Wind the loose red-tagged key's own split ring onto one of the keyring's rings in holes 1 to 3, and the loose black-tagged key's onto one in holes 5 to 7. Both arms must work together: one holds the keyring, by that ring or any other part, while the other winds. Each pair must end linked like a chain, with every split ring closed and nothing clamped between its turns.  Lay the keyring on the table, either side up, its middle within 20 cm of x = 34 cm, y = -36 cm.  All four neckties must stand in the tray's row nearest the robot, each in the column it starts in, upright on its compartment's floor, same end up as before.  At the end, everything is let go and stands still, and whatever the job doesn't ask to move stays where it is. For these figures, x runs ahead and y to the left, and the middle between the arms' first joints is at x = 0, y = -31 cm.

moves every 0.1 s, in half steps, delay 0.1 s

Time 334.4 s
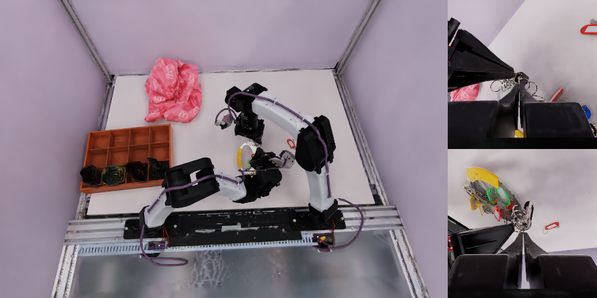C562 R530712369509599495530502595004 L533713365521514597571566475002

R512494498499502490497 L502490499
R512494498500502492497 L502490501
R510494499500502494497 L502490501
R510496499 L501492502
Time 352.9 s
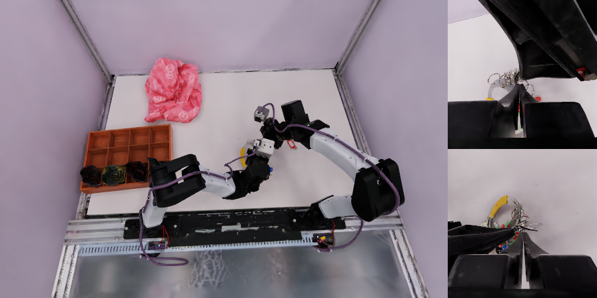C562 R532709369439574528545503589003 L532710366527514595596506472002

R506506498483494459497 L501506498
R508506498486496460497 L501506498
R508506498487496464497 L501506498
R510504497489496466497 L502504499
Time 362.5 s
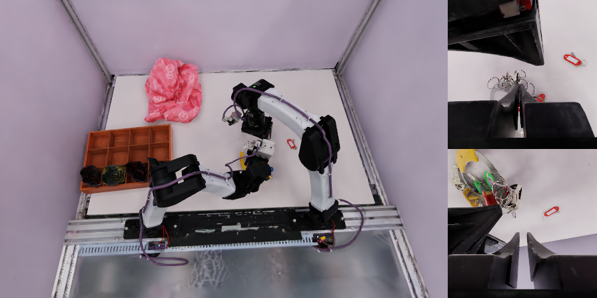C562 R539707370513599499538496592014 L530712366526517595595511472002

R446526489506496548500 L513490500501504491499
R442526495506496555500 L513490500501504491499
R437524498507496558500 L511490501501504491499
R433520500508494560500 L511490501501504491499
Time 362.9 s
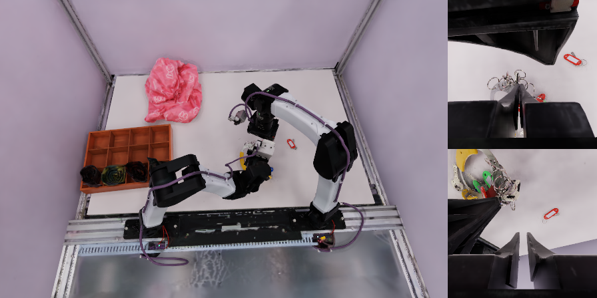C562 R541708369499600506539495592014 L531712366526517595595510472002

R429520501509492562500 L511490501502504493499
R427518499509492562500 L509492501502502493499
R427516501510490562500 L504492501
R428512503510490562500 L502496501
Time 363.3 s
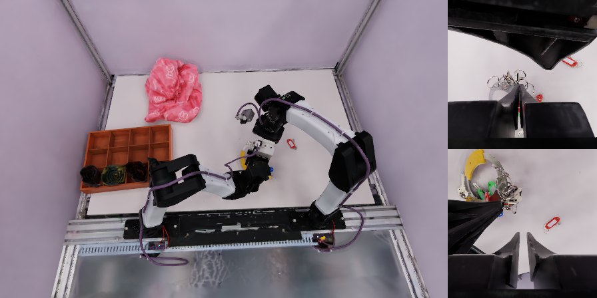C562 R541709368481597514541495591014 L532711366529516595595508470002

R428508503510488560500
R428506505507488556500
R428504505506488553500
R428504505503486543500
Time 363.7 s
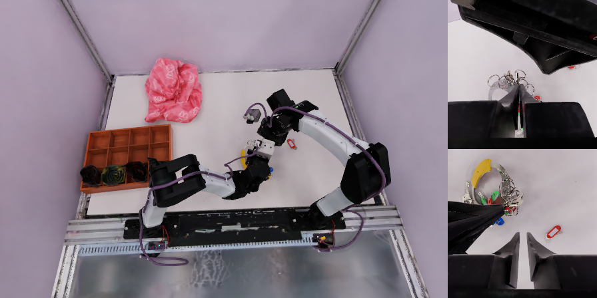C562 R541709368466592521542495591014 L532711366529515595595507470002

R430504503500486534500
R432502502496486528500
R437504498495486525500
R438506496493488525500
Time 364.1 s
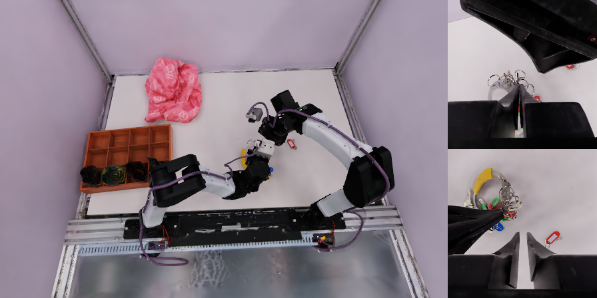C562 R540709369461589523542495591014 L532711366529515595595507470002

R440506495492488523500
R446508494494490521500
R456510493493490517500
R465508490491492513500
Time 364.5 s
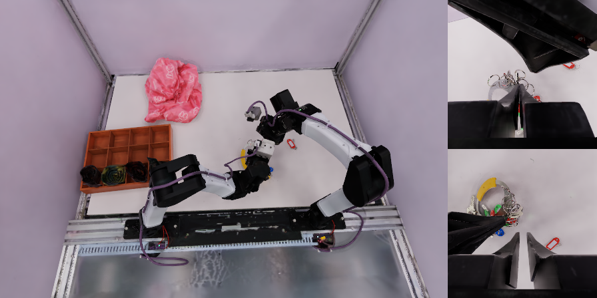C562 R536709370455587522539496592014 L532711366529515595595507470002

R478506488492496509500
R489502491494498506500
R496500493
R501500496
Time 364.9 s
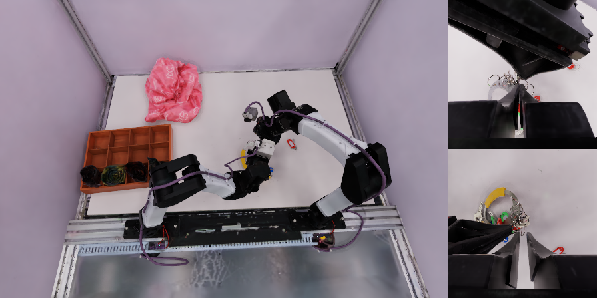C562 R532710369451585518537501593014 L532711366529515595595507470002

R503500497
R506502498
R506502498
R506502498
R504500501
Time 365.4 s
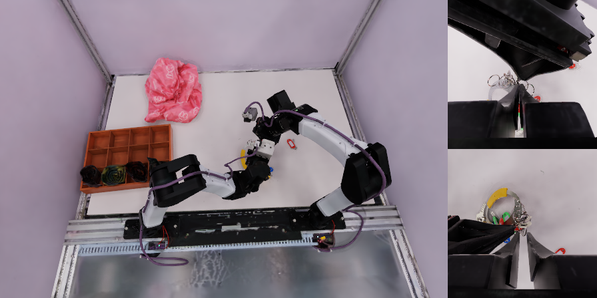C562 R532710369450585518537502593014 L532711366528515595595507470002

R504498501
R504498501
R504498501
hold
R502498501503502503500
R502500501505502511500
R502500499508500519500
R497492505513500528500
R491480513519500536500
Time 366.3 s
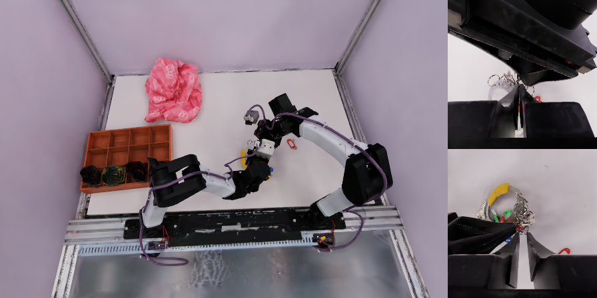C562 R534713367448584517538504593014 L532711366528515595595507470002

R484476517524498543500
R482476518526498544500
R481474518527496546500
R479470519527496548500
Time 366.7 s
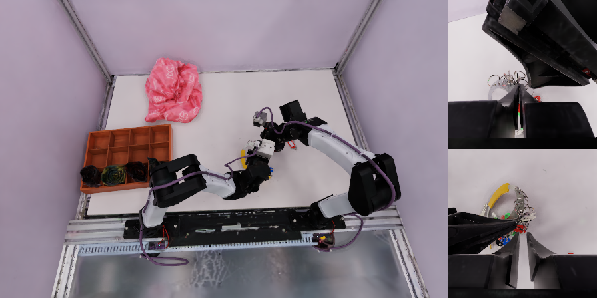C562 R535714366436574523539504592014 L532711366528515595595507470002

R479468521527496548500
R479466521527496546500
R481466518526496544500
R481464518525496540500
